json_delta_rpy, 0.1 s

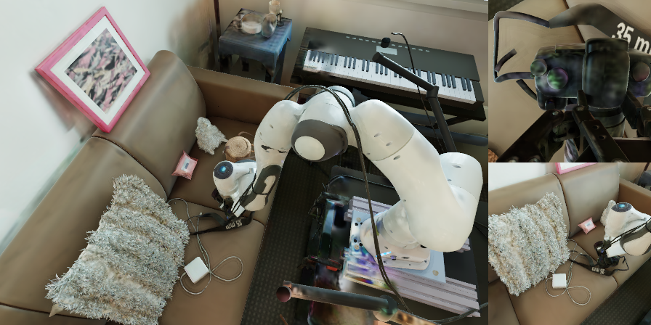R 555 -56 95, -5 -7 -100, 44 89 -9, 40. Camera 376 363 1199, 15 -50 -85, -96 -29 0

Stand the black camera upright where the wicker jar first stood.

{"arm": {"position": {"x": -0.1, "y": 0.0, "z": -4.2}, "grip": 0.01}}
